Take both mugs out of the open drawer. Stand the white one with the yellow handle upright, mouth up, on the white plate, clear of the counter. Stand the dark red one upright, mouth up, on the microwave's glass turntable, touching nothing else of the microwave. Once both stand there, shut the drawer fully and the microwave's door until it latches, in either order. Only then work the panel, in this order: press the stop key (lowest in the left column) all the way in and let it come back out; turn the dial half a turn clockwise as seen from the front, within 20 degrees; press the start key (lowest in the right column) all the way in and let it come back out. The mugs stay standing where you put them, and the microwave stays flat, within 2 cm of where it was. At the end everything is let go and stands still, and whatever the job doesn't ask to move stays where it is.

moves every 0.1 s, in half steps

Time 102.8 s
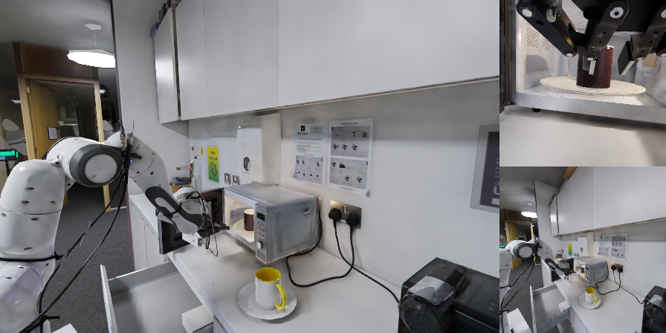C508 R471610524568547556433508574028e393516406

R439494429475494495469
R438496425471492495478
R432498419467490496486
R444496432473492496495
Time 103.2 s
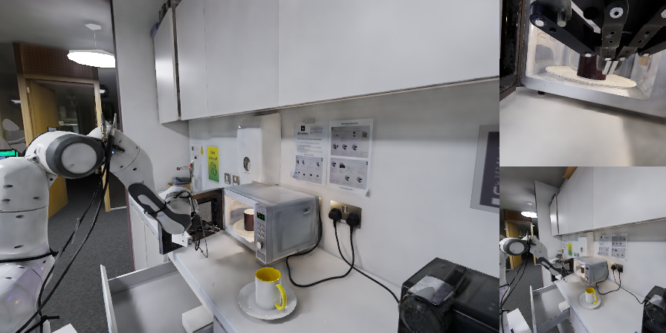C508 R462611515568552552432518571001e383511402

R442494431473492496500
R437494428471492495500
R430498422469490495500
R444494436475490493500
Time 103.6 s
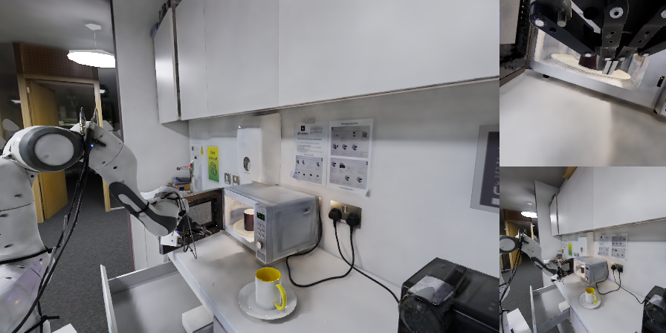C508 R454611506567558547431527567001e373508399

R438494438475490493500
R432496440473488494500
R421500439468486493500
R437496455477488493500
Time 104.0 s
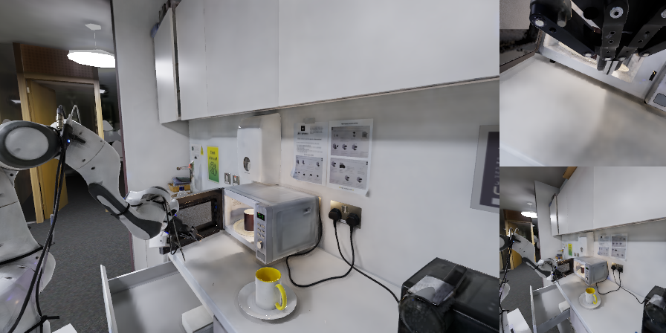C508 R445612497567562541429535561001e362506395

R430496460477488493500
R423498462475486493500
R412502461472484492500
R404504462472480490500
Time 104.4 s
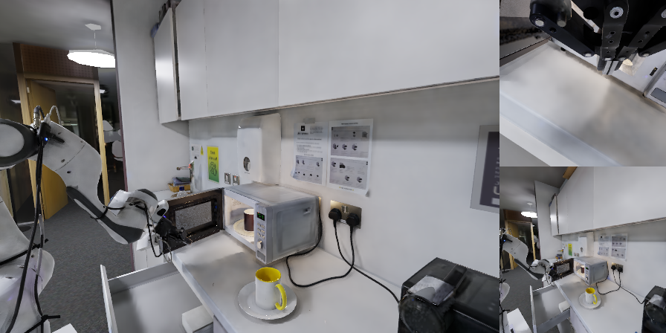C508 R437614492566565537428542555001e352506391

R400504463472480490500
R400504465472480490500
R402506471473480488500
R405506474473480488500
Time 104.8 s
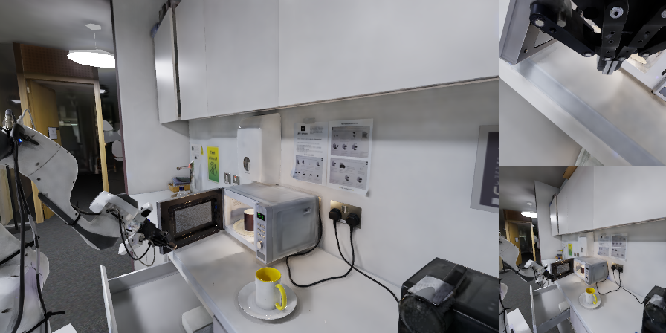C508 R422617487565569533425550543001e341508384

R407508478473480488500
R434502486480484490500
R434504492482482491500
R429508496480482492500
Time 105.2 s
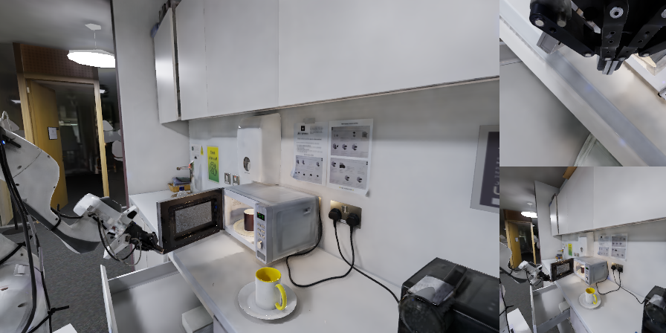C508 R409619484565569530424557532001e337509376

R415514498479480492500
R429508502481482494500
R424510506480482492500
R420512507480480492500
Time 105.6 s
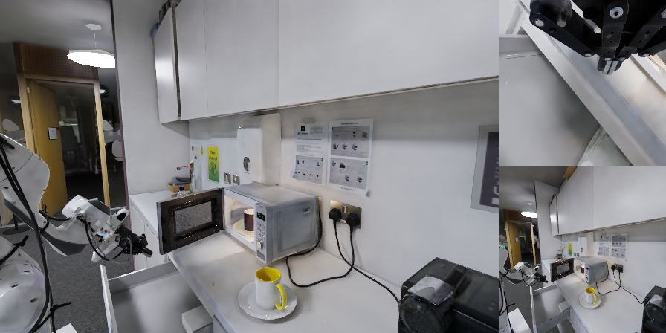C508 R398622483565570529424561523001e337510373

R409516511478480490500
R421514511481482494500
R418518512481482494500
R413520516477480495500
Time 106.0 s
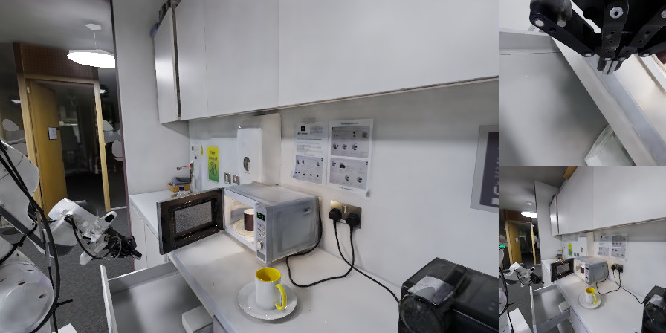C508 R388624481566570528425565513001e337510370

R402526517475478495500
R414520521478482497500
R411520523478482497500
R405522524478482497500
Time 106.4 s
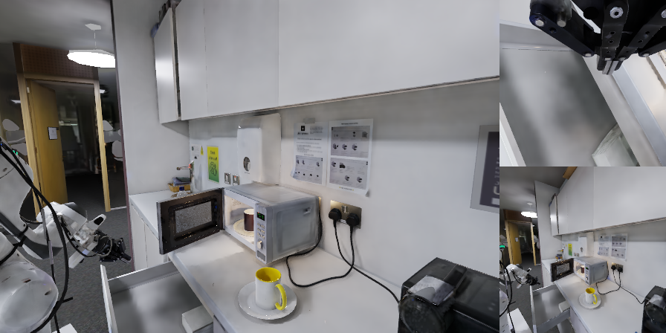C508 R378627481566570527427568504001e338509371

R392526524476480497500
R407524524479482499500
R404524523477482499500
R400526522475482500500
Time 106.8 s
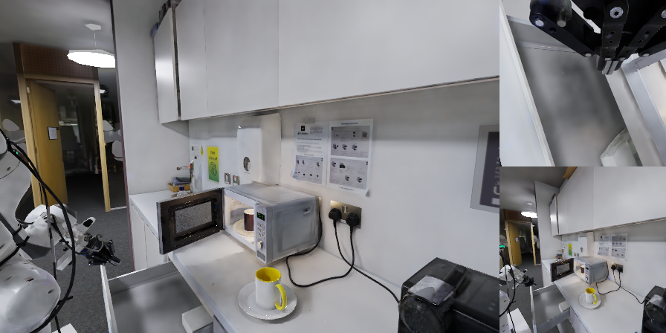C508 R366630481566570526429570492001e341508376

R389528521474480498500
R402524521477484499500
R399526520477484499500
R395528519477482499500
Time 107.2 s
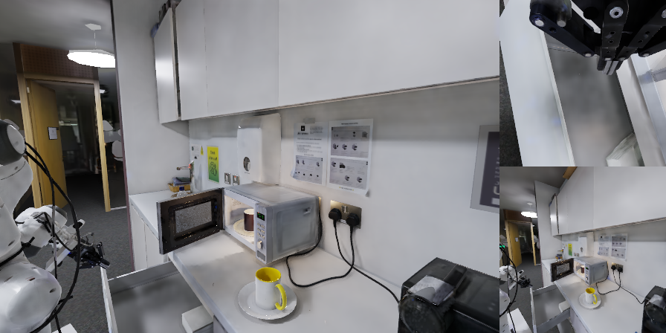C508 R355633481567570524432571482001e343508384

R385532521475480500500
R402526523479482500500
R406538528480484502500
R409548530479484500500
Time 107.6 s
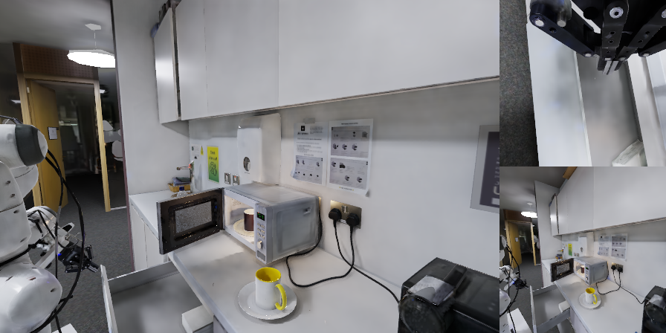C508 R344637481567570523436571470001e348508395

R417548529482486502500
R430570531485490505500
R447588536489494506500
R460578534492496507500
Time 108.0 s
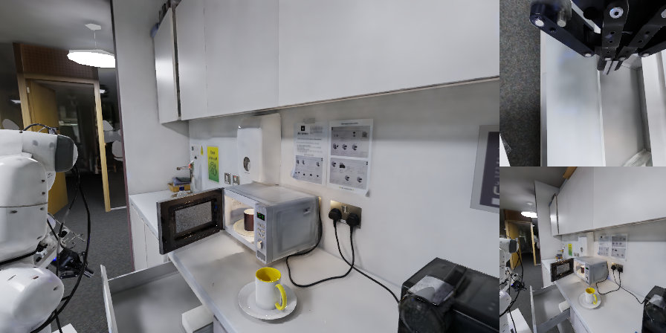C508 R338644483567571522439570463001e355512411

R478588535494498506500e536560623
R489592537496500506500e528562613
R493578536
R495560537
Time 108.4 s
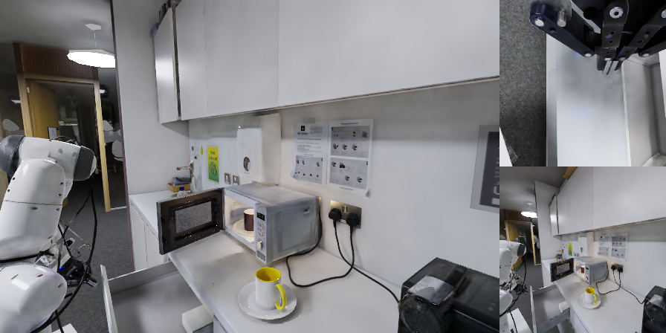C508 R340656485566572519438568461001e359517424

R498542539
R502524544
R504512545
R516508549
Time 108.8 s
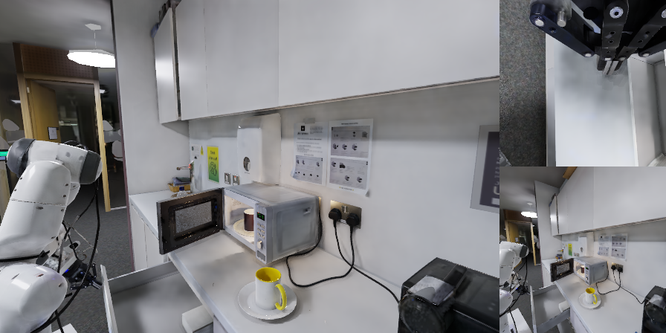C508 R343659487567572519438568461001e361520428

R527506557503496503500
R548508571498490501500
R567508583495484497500
R572508586491482499500
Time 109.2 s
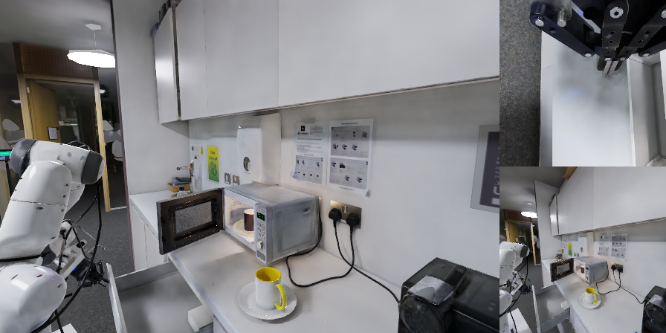C508 R348659491568571520439569460000e362520428

R578508590489480497500
R577508589488478495500
R575508589487474494500
R551508572490480495500
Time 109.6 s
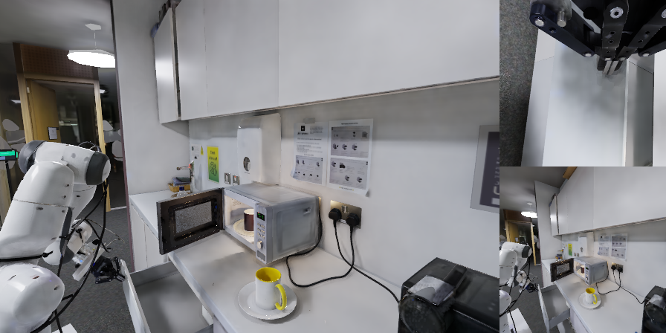C508 R362659500569568522447569452000e366521429

R551508574488478495500
R554508575488478495500
R563510583487474494500
R549510573491480497500
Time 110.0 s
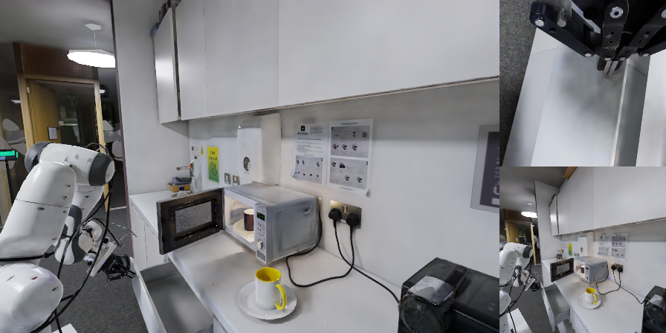C508 R370658505571567524453569445000e369522430

R555510579491480497500
R560510581488478495500
R568510587486474494500e527524525
R552510578491478497500e522522522
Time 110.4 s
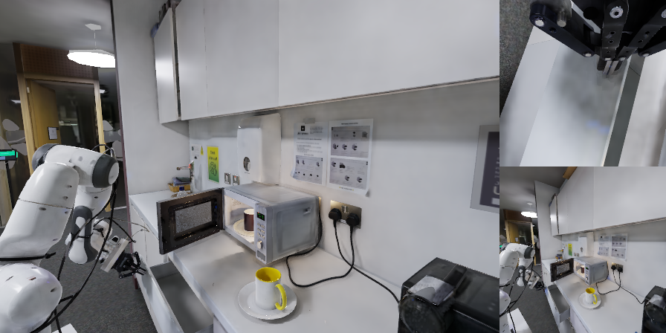C508 R380659512572565526462568437000e372524432

R556510581491478497500
R558510582490478495500
R561510583490476495500
R545510574492480496500
